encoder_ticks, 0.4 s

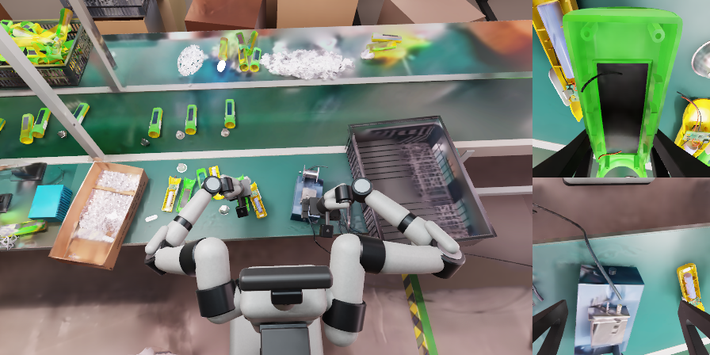R joints -24 77 -32 -134 -37 -48 -61, 319 -142 184, 1 25 -97, 1 97 25, 89. L joints -20 43 -31 -108 -69 -43 -65, 466 137 88, 28 -7 -96, -18 97 -13, 41. Camera -135 36 1303, 48 0 -87, -2 -100 -1
1780,2922,1683,526,1627,1505,1349,89,1822,2533,1699,823,1259,1554,1303,41

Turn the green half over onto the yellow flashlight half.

1798,2891,1709,555,1610,1492,1438,89,1840,2568,1737,804,1309,1531,1390,0
